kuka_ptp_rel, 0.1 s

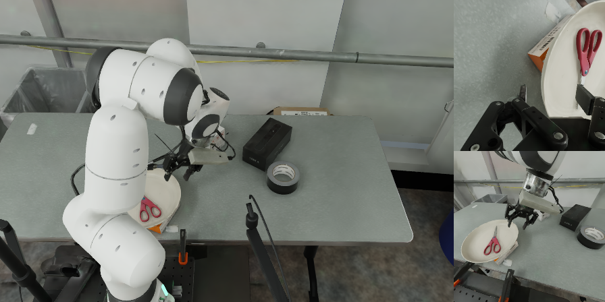R joints -40 18 20 -135 18 129 -62, 401 -71 96, -23 44 -87, -40 77 49, 70. Camera -421 -234 1116, 68 -1 -73, -1 -100 0

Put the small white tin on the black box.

PTP_REL {A1 0.52, A2 -0.82, A3 -0.23, A4 1.76, A5 -0.50, A6 0.37, A7 4.02}
GRIP(76.7)
